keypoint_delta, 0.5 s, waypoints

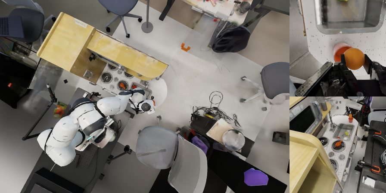R 62 1182 42, 14 98 17, 42 -21 88, 38. Camera 1275, 0 100 8, 100 0 0

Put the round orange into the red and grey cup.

R520504496514493522482511454
